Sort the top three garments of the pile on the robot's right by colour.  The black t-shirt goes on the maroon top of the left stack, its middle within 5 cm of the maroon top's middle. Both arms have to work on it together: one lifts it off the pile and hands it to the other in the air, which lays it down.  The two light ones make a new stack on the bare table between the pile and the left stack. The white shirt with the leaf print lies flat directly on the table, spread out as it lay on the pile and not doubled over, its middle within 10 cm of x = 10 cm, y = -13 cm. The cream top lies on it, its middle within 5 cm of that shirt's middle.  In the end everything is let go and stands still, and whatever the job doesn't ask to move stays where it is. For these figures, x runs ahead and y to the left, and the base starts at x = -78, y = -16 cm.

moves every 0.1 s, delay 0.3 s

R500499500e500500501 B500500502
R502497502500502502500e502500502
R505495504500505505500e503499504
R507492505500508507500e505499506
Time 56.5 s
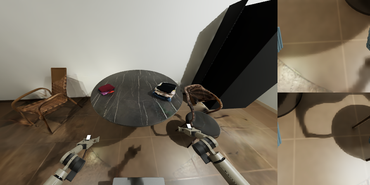C538 R607685348501575566600499500077e616636232 L392705334499575566600500501076e388638217 E500538

R508488506501510508500e507498507
R509485508501511510500e508497509
R511483508500513512500e509497511
R512481509500514513500e511496512
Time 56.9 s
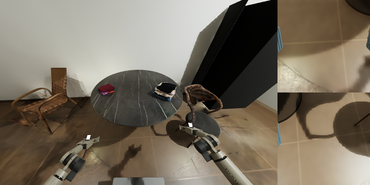C538 R609682349501575566599507491077e618635234 L392705334499575566600500501076e388638217 E500538

R512478510501515515500e512495513
R513475510501517516500e513494513
R513474509501518517500e513493514
R512472509501518518500e514493514
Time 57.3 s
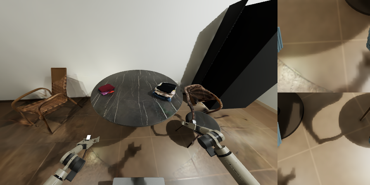C538 R613676352500575566594522474077e621634238 L392705334499575566600500501076e388638217 E500538

R512470508500518518500e514491515
R511468507500518519500e515490515
R510467506501518519500e515490514
R510467504500518519500e515489513
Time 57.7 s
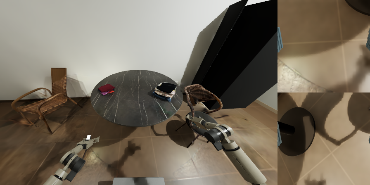C538 R619664356498575566571548448077e628631245 L392705334499575566600500501076e388638217 E500538

R509467502500517520500e515488514
R508466501500517519500e515488513
R508467500499517518500e515487513
R507467499499516518500e515486512
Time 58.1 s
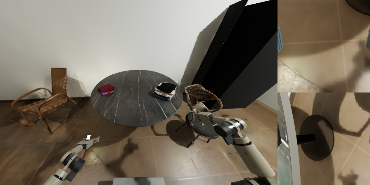C538 R623650358494574567537564433077e634626251 L392705334499575566600500501076e388638217 E500538

R506467497499515518500e514487511
R505469495499515517500e513487510
R505471494498514516500e513487508
R505473493498513514500e512487508
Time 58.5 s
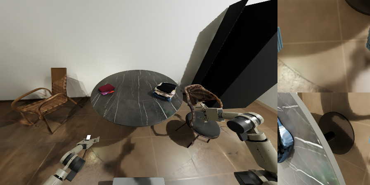C538 R626636357490573567499568426077e641621256 L392705334499575566600500501076e388638217 E500538

R505474493499512513500e511488506
R503477493499511512500e510489505
R503479493498510511500e509489505
R503482493498509510500e508490504
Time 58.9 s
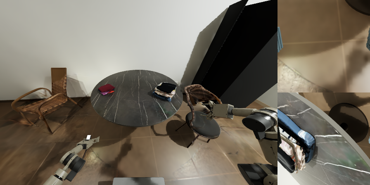C538 R628624354487572568468562428077e646615259 L392705334499575566600500501076e388638217 E500538

R503484493499508508500e507492502
R503487494499506507500e506494502
R502490495499505505500e504495501
R501493497500504504500e503497501
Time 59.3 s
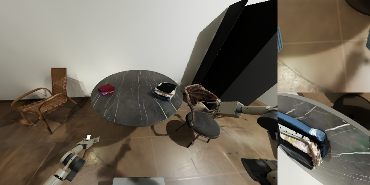C538 R629616350485572568448553433077e650611261 L392705334499575566600500501076e388638217 E500538

R500496499e502499500
Re501499500
hold
hold
